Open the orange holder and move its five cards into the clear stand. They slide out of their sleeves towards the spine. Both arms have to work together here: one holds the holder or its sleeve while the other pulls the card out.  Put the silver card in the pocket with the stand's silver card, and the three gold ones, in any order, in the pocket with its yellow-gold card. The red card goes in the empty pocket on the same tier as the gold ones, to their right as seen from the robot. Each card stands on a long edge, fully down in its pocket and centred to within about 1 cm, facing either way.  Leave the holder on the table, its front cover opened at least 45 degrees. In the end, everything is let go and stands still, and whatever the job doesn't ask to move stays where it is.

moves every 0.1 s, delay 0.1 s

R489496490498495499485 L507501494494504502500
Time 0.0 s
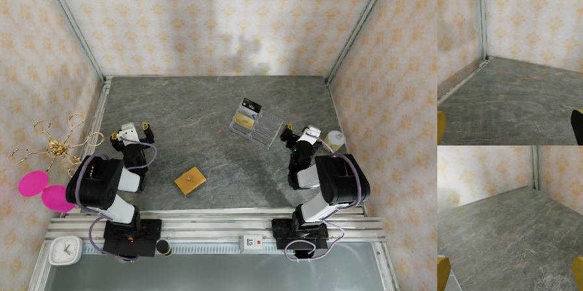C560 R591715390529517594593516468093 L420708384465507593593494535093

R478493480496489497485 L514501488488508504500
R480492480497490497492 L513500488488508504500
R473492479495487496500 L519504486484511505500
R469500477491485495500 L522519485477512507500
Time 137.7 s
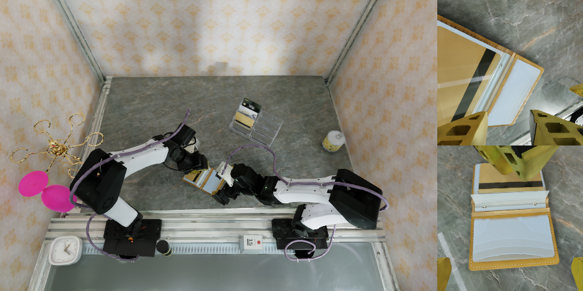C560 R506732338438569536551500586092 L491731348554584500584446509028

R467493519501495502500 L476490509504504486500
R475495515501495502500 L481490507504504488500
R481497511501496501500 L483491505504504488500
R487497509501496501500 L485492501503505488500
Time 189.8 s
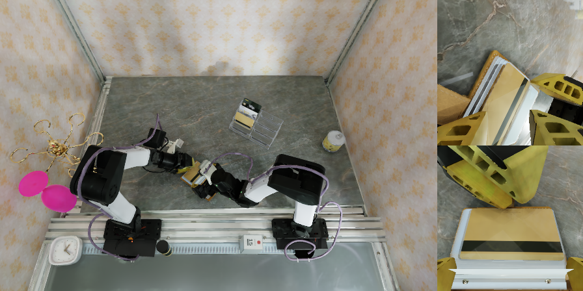C560 R488739346434555552561499579084 L481736353578562506562422507028

R506499496
R504499498
hold
R501500500499499500514
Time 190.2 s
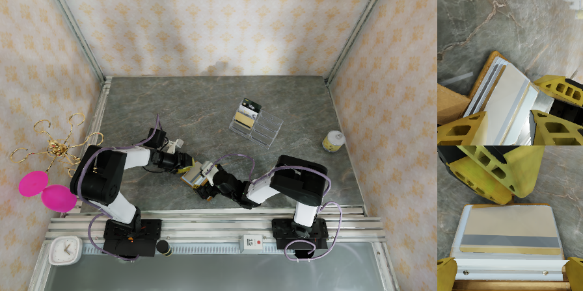C560 R489739345434554552561499579083 L481736353578562506562422507028

R501502499
R501502499499499499495
R501502500499500499490
R501502500499500499494
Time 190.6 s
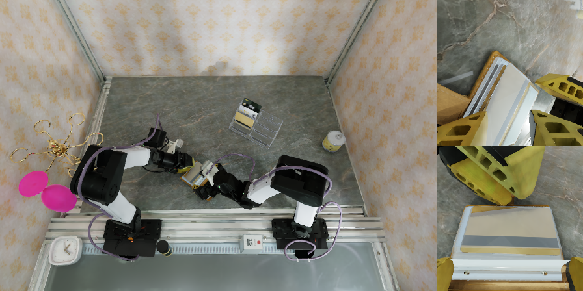C560 R489738345434554552561499579085 L481736353578563505562422508028

hold
hold
hold
hold
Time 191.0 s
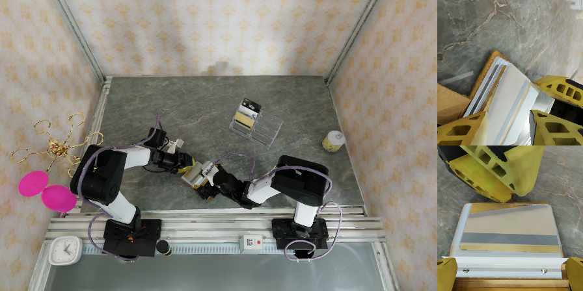C560 R490739345434555552561499579083 L481736353578563505562422508028

hold
hold
R499499499497500497510 L499503499
R499498498494501494510 L498505498499499502500
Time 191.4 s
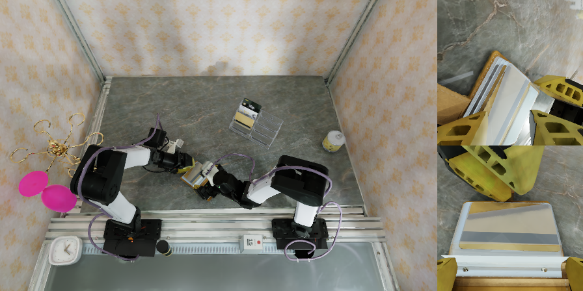C560 R490739345435556551561499579084 L481736353578563505562422508028

R498497499492502492506 L497508497498499503500
R496497500492502492500 L496510495497499503500
R499501500492503492500 L496509496497499503500
R502506498492502492500 L497509496497499503500
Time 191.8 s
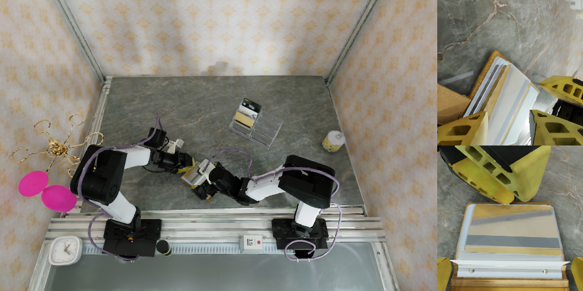C560 R489737344438562548561499579092 L481736353578563505562422508028

R502505499494502494500 L497509496497499503500
R499502500495502496500 L497509496498499503500
R496499502497502498500 L497509496498499503500
R493497504 L497509496498499503500
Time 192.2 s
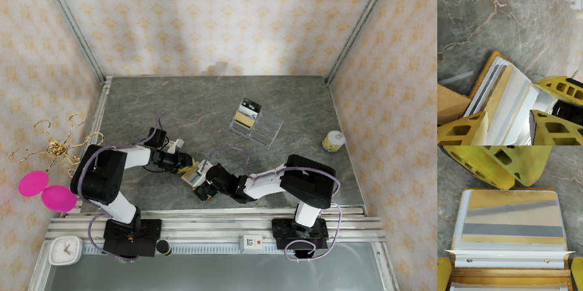C560 R490740343444569545561498579092 L481736353578563505563422508028

R494497504 L497509496498499503500
R495498503 L496509496498499503500
R495499502 L497509496498499503500
R495499502 L497509496498499503500
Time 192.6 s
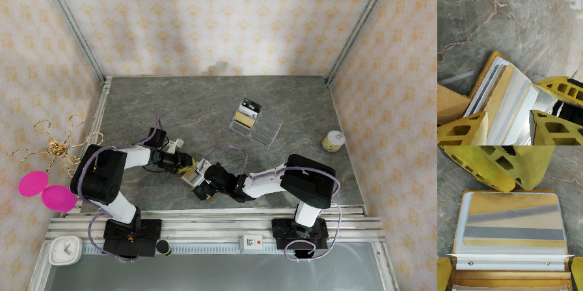C560 R490739343444570545561498579092 L481736353578563505563422508028

R495498503 L497509496498499503500
R496499503 L497509496498499503500
R498501501 L496509496498499503500
R500504500 L497509496498499503500
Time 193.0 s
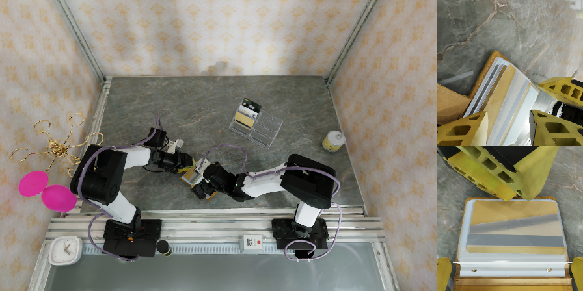C560 R489738344444569545562500578092 L481736353578563505563422508028

R501505500 L497509496498499503500
R501504500 L497509496498499503500
R501504500 L497509496498499503500
R500502500 L496509496498499503500
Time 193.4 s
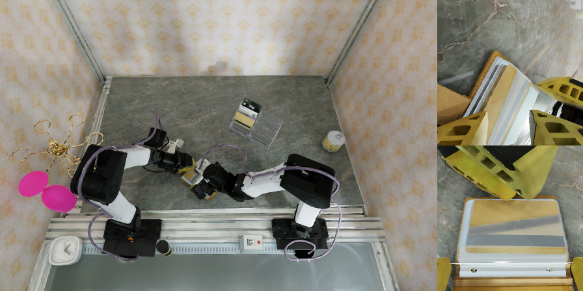C560 R489738344444570545562500578092 L481736353578563505563422508028

L496509496498499503500
L497509496498499503500
L497509496498499503500
L496509496498499503500
R501500501 L497509496498499503500
R502501502500501500500 L497509496498499503500
R502501502 L497509496498499503500
R502501502 L497509496498499503500
R502501502 L496509496498499503500
R501501503 L496509496498499503500
R500501503 L497509496498499503500
R499501503 L497509496498499503500
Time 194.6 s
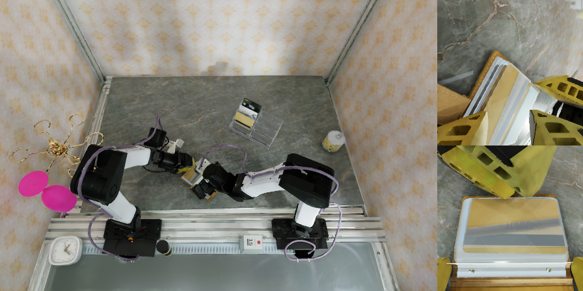C560 R489739344445570545563500578092 L481736353578563505563422508028

R498500502 L497509496498499503500
R498498502 L497509496498499503500
R498498502 L496509496498499503500
R498497501 L496509496498499503500
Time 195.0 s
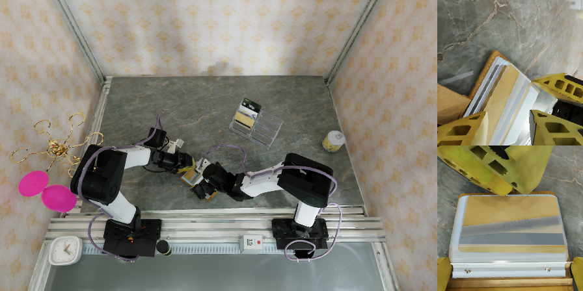C560 R489740345445571545563499578092 L481736353578563505563422508028

R498497501 L497509496498499503500
R497497501 L497509496498499503500
R497497501 L497509496498499503500
R498498501 L496509496498499503500
L496509496498499503500
L497509496498499503500
L497509496498499503500
L496509496498499503500
L496509496498499503500
L497509496498499503500
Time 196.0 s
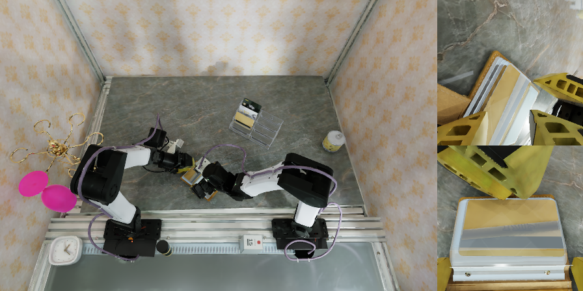C560 R489739345445570545563500577092 L481736353578563505563422508028

L497509496498499503500
L497509496498499503500
L497509496498499503500
R500501499 L496509496498499503500
R499501499 L497509496498499503500
L497509496498499503500
L497509496498499503500
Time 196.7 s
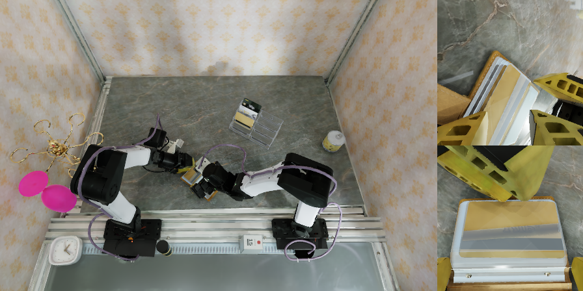C560 R488739345445570545563500577092 L481736353578563505563422508028

L496509496498499503500
L496509496498499503500
L497509496498499503500
L497509496498499503500
L497509496498499503500
L496509496498499503500
L496509496498499503500
L497509496498499503500
L497509496498499503500
L497509496498499503500
L497509496498499503500
R500500501500501500483 L496509496498499503500
R500500500500501500483 L497509496498499503500
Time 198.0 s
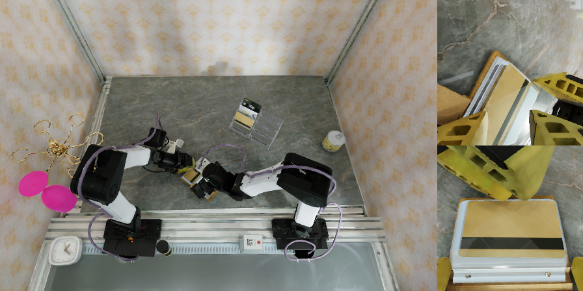C560 R488740345445570545563500577088 L481736353578563505563422508028

R501501500500501500490 L497509496498499503500
R501501501500501500493 L497509496498499503500
R501501501501500500494 L496509496498499503500
L496509495497499503500
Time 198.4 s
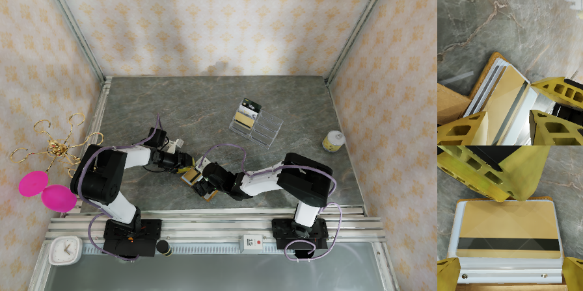C560 R489739346445570546564500577077 L481736353577563505563422508028

L497509495497499503500
L497509495497499503500
L497509495497499503500
L496509495498499503500
L497509495498499503500
R501500499 L497509495497499503500
R502500498 L496509495497499503500
R504500496 L497509495497499503500
R505500495 L497509495498499503500
R507500494 L497509495498499503500
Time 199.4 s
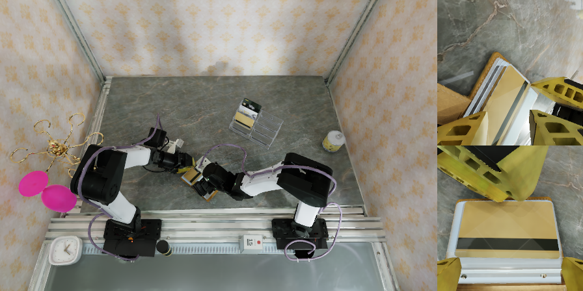C560 R489739346445569546564500577076 L481736353577563505563422508028

R508500492 L496509495497499503500
R508500492 L496509495497499503500
R508500492 L497509495497499503500
R508500492 L497509495498499503500
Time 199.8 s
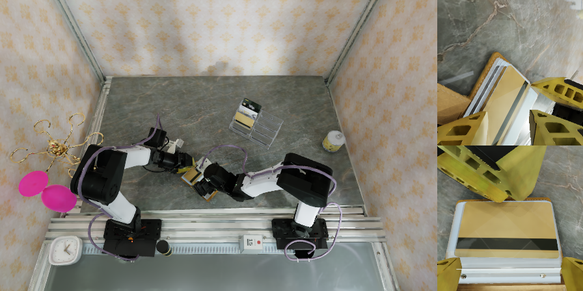C560 R489739346444568547564500576076 L481736353577563505563422508028

R508500492498500497500 L496509495497499503500
R507499494 L497509495497499503500
R506498498 L497509495498499503500
R505500500 L497509495497499503500
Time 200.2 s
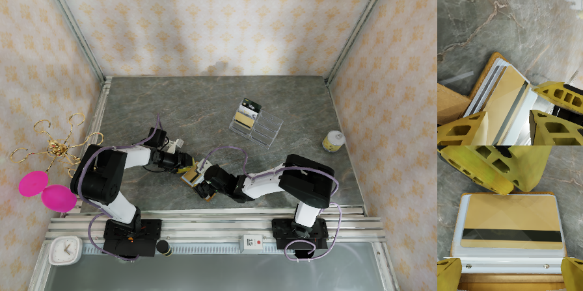C560 R490739344444569546563500577075 L481736353577563505563422508028

R504502500 L496509495497499503500
R503503500 L496509495497499503500
R502501501 L497509495497499503500
L497509495498499503500
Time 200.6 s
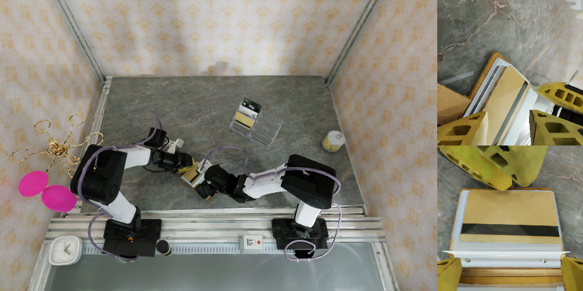C560 R491740343445570546563499577075 L481736353577563505563422508028

R500499502 L496509495498499503500
R499499502 L496509495497499503500
R499499502 L497509495497499503500
R499499502 L497509495497499503500
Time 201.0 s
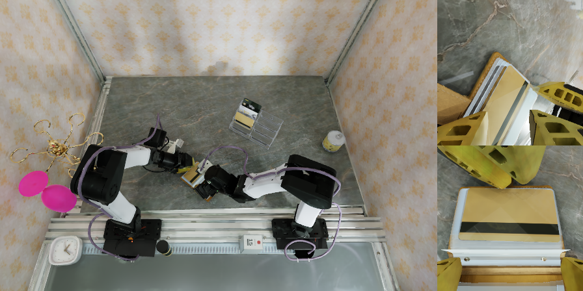C560 R491740343446571545564499577075 L481736353577563505563422508028

R499499502 L496509496498499503500
R499498501 L496509495498499503500
R499499501 L497509495497499503500
R499499501 L497509495497499503500
R499494501501501501461 L496509495497499503500
R498489500501501502461 L496509496498499503500
R498486501501502502479 L496509495497499503500
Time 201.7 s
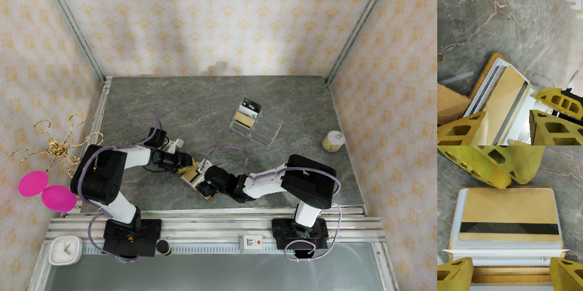C560 R491739343446570546564500577047 L481736353577563505563422508028

R498485500502502501500 L497509495497499503500
R498490500 L497509495498499503500
R497493500502501500500 L496509495498499503500
R494494501 L496509495497499503500
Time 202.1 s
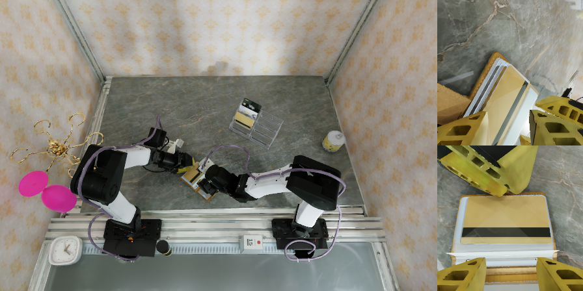C560 R491737344446569548566500575036 L481736353577563505563422508028

R491493502502501502500 L496509495497499503500
R488493503502500502500 L497509495497499503500
R486494505502500503500 L497509495498499503500
R486495504502500503500 L496509495498499503500
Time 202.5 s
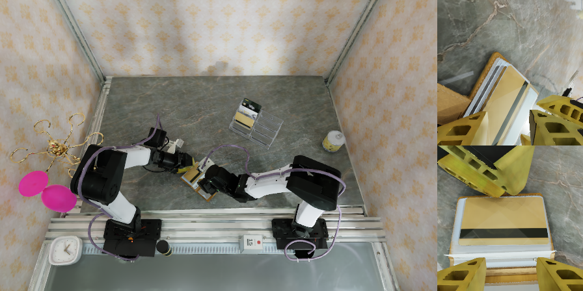C560 R491736344446569549566499575036 L481736353577563505563422508028

R486497505 L496509495497499503500
R485499506 L497509495497499503500
R483499508502499502500 L497509495498499503500
R486499507502499502500 L496509495498499503500
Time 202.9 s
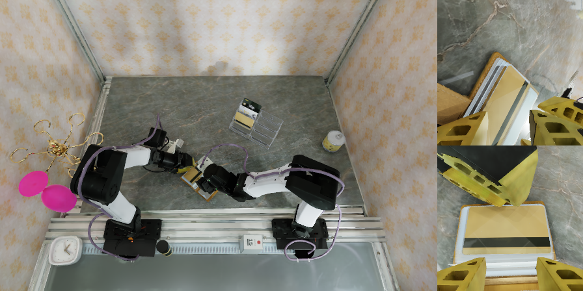C560 R489735345445568549567500575036 L481736353577563505563422508028

R489500505 L496509495498499503500
R490499504 L497509495497499503500
R490500503 L497509495497499503500
R491500503 L496509495498499503500
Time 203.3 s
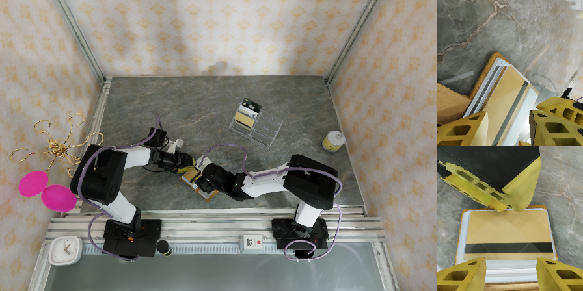C560 R488735346445567549567500575036 L481736353577563505563422508028

R491500503 L496509495498499503500
R493500503 L497509495497499503500
R495498502 L497509495497499503500
R497498501 L496509495497499503500
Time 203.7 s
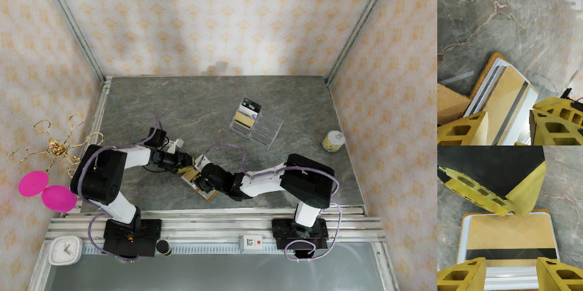C560 R487735346444567549567500575036 L481736353577563505563422508028

R498499500 L496509495497499503500
L497509495498499503500
L497509495498499503500
L496509495497499503500
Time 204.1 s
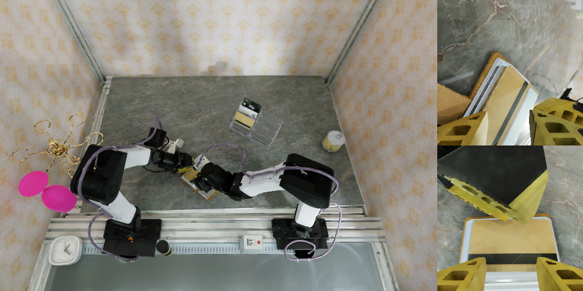C560 R486735346443566550566500575036 L481736353577563505563422508028

L496509495497499503500
L497509495497499503500
R500502500 L497509495498499503500
R500503500 L496509495498499503500
R500504500 L496509495497499503500
R499503500 L496509495497499503500
R499502501 L496509495497499503500
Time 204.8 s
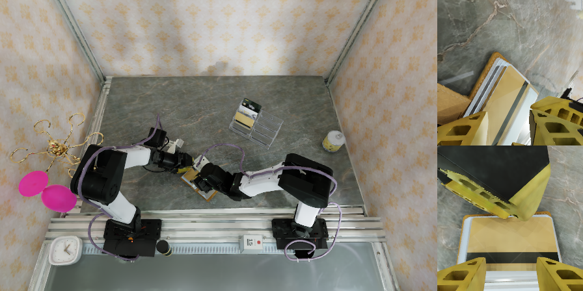C560 R486736346444566550566500575036 L481736353577563505563422508028

R499503501 L497509495498499503500
R499503500 L497509495498499503500
R499503500 L496509495497499503500
L496509495497499503500
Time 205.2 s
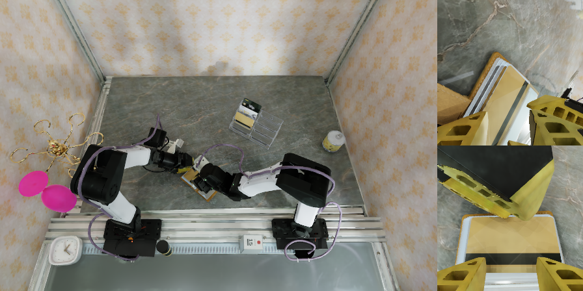C560 R486737347444566550566500575036 L481736353577563505563422508028

L496509495498499503500
L496509495497499503500
L496509495497499503500
L496509495497499503500
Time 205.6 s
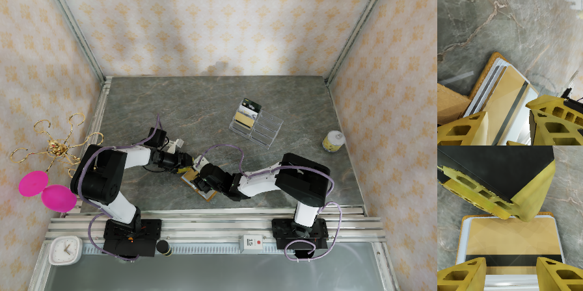C560 R485737347444566550566500575036 L481736353577563505563422508028

L497509495498499503500
R501502499 L497509495498499503500
R501502499 L496509495497499503500
R501502499 L496509495497499503500
R501502499 L496509495497499503500
R501502499 L496509495498499503500
R501502499 L496509495497499503500
R501501499 L497509495497499503500
R501501499 L496509495497499503500
L496509495498499503500
R502502499 L497509495498499503500
R503504499 L497509495497499503500
R504505498499500499500 L496509495497499503500
R505507498 L496509495498499503500
R505509497499500497500 L496509495498499503500
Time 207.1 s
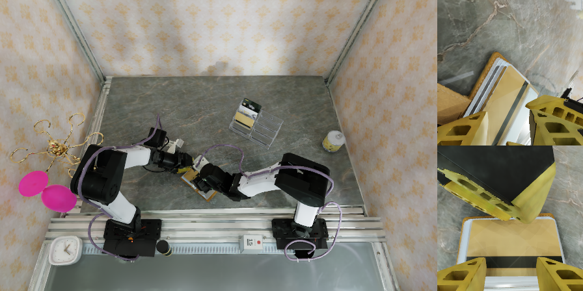C560 R485737347443565550566500575036 L481736353577563505563422508028

R506510496498500497500 L497509495497499503500
R505508497 L496509495497499503500
R505507498 L496509495498499503500
R505507497 L496509495498499503500
R505507497 L496509495497499503500
R505507497 L496509495497499503500
R505507497 L496509495497499503500
R505507497 L496509495498499503500
R505507497 L497509495498499503500
R505507498 L496509495497499503500
R505507498 L496509495497499503500
R505506498 L496509495498499503500
R505506497 L496509495497499503500
R504506498 L496509495497499503500
R504506498 L496509495498499503500
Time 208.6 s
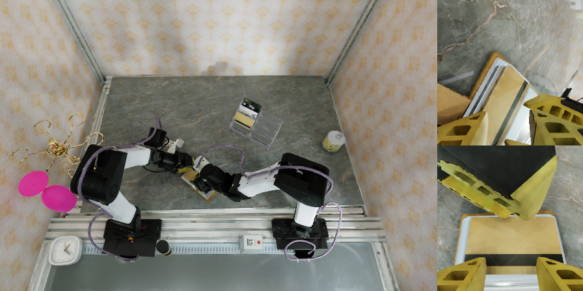C560 R485738347443566550566500575036 L481736353577563505563422508028

R504506498 L496509495498499503500
R504505498 L496509495497499503500
R504505498 L496509495497499503500
R504505498 L496509495498499503500
R503504498 L496509495497499503500
R503504499 L496509495497499503500
R503504499 L496509495498499503500
R503504499 L496509495498499503500
R503504499 L496509495497499503500
R503504499 L496509495497499503500
R503504499 L496509495497499503500
R503504498 L496509495497499503500
R503504499 L496509495498499503500
R503504499 L496509495497499503500
R504506498 L496509495497499503500
R505509497499499497500 L496509495497499503500
R505509497498499497500 L496509495497499503500
R506510497498499496500 L496509495498499503500
R507511495498499496500 L496509495497499503500
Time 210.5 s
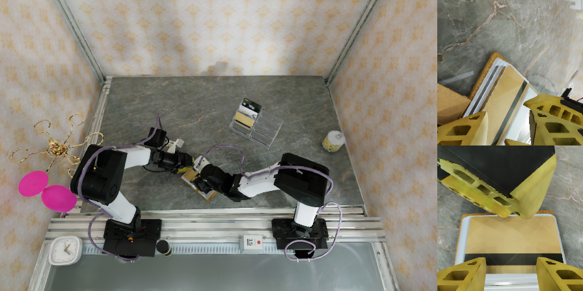C560 R486738347443566550566500575036 L481736353577563505563422508028

R508511494498499496500 L496509495497499503500
R509511493498499496500 L496509495498499503500
R510511493498499495500 L496509495498499503500
R510509493498500496500 L496509495497499503500
R510509493498500496500 L496509495497499503500
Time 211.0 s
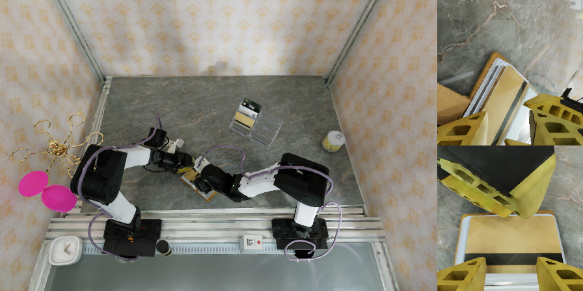C560 R486738347443565550566500575036 L481736353577563505563422508028

R511509493498500496500 L496509495498499503500
R510509493498499495500 L496509495498499503500
R509509493498499495500 L496509495497499503500
R508509494498499495500 L496509495497499503500
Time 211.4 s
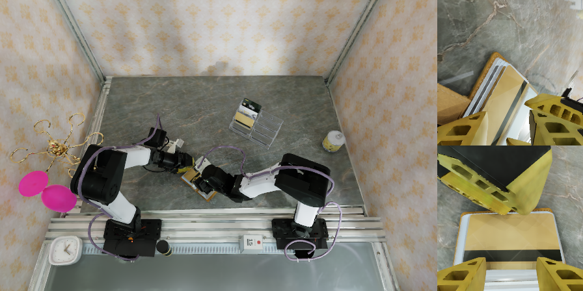C560 R486738346443565550566501575036 L481736353577563505563422508028

R508509494498499495500 L496509495498499503500
R508509494498499495500 L496509495498499503500
R508509494499499494500 L496509495497499503500
R508510494499499494500 L496509495497499503500
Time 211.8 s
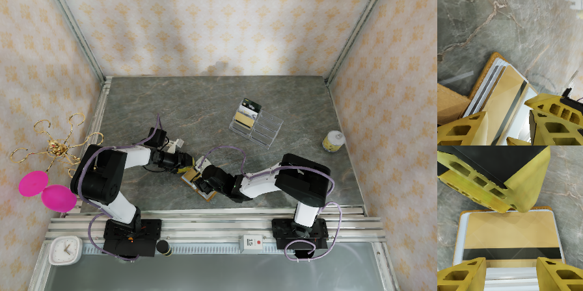C560 R487738346443565550567501575036 L481736353577563505563422508028

R508510494499499494500 L496509495498499503500
R508510493498498494500 L496509495497499503500
R508510493498498494500 L496509495497499503500
R508510493498498494500 L496509495497499503500
R508510493498498494500 L496509495498499503500
R508510494499499494500 L496509495498499503500
R508511494499499494500 L496509495497499503500
R509513493499499494500 L496509495497499503500
R509513492498498494500 L496509495498499503500
R509513492498498495500 L496509495498499503500
R508512492498498495500 L496509495497499503500
R508511493499498495500 L496509495497499503500
R509511492499499495500 L496509495497499503500
R509511492499499494500 L496509495498499503500
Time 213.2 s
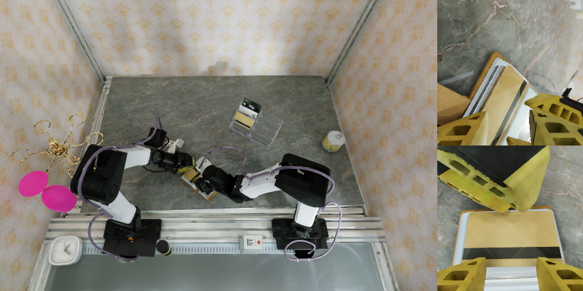C560 R487738346443565550567502575036 L481736353577563505563422508028

R509511492498499494500 L496509495497499503500
R509512491498498494500 L496509495497499503500
R509512491498498494500 L496509495497499503500
R509511491498498494500 L496509495498499503500
R509511491498498494500 L496509495497499503500
R509511491498498494500 L496509495497499503500
R509511492498498494500 L496509495497499503500
R509511492498499494500 L496509495498499503500
R509511492498499494500 L496509495498499503500
R509511492498499494500 L496509495497499503500
R509511492498498494500 L496509495497499503500
R509511492498498494500 L496509495498499503500
R509511492498498494500 L496509495497499503500
R509511492498499494500 L497507496498499502500
R509511492498499494500 L498505497
R509511492498499494500 L499503498499500501500
R509511492498498494500 L500501500500500500500
R509511492498498494500
R509511492498498494500
R509511492498499494500
R509511492498499494500
R509511492498499494500
R509511492498498494500
R509511492498498494500
R509511492498498494500
R509511492498499494500
R509511492498499494500
R509511492498499494500
R509511492498498494500
R509511492498498494500 L500502499
R509511492498498494500 L499503499499499501500
R509511492498499494500 L498505498
R509511492498499494500 L498506497498499502500
R509511492498499494500 L497508496498499503500
R509511492498498494500 L497508496497499502500
R509510491498498494500 L497508496498499502500
R510509490498498494500 L498507497498499502500
R511509490498499494500 L498507497498499502500
R511508490498499494500 L497508496498499502500
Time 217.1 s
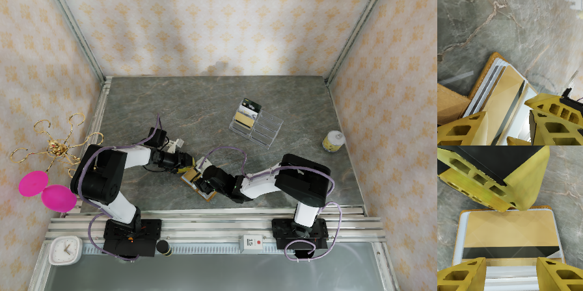C560 R487738346442565550567502575036 L481736353577563505563422508028

R509508491498499494500 L497508496498499502500
R502501495500498497500 L497508496498499502500
R499498497 L497508496498499502500
R499498497 L497508496498499502500
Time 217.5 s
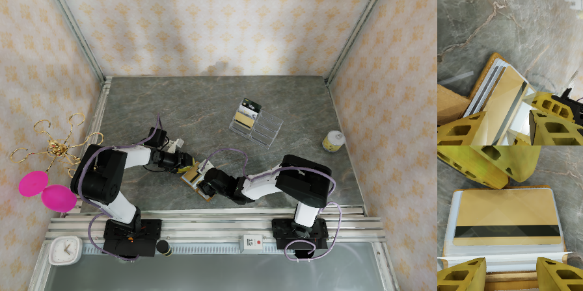C560 R490741344446568548567500574036 L482736354577563505563422508027

R499498496 L497508495498499502500
R499498497 L497508495497499502500
R499498497 L497508496497499502500
R499498496 L497508495497499502500
R499498496 L497507496498499502500
R499498496 L497507496498499502500
R499498497 L497507496498499502500
R499498497 L497507496498499502500
R499496496501498499540 L499502499500500501500
R499495496501498499540 L500497501503500499500
R502495501501500498538 L501493502
R506494506502502498518 L501488501502499499500
